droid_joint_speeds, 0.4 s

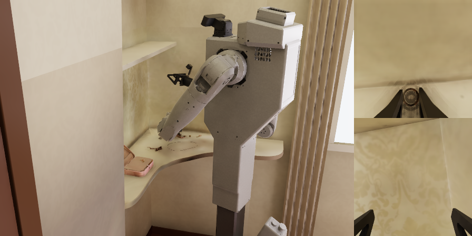R joints 11 -13 5 130 -25 -12 -4, 537 -172 420, 94 21 26, 27 -94 -20, 90. L joints 38 4 -71 -63 20 25 16, 573 -281 15, 31 -69 -65, -94 -32 -11, 19. Camera -704 1462 891, 56 -76 -34, -81 -59 0

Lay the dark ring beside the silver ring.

[0.00, 0.00, 0.00, 0.00, 0.00, 0.00, 0.00, 0.01, -0.05, 0.48, 0.10, -0.58, 0.05, 0.13, 0.09, 0.85]
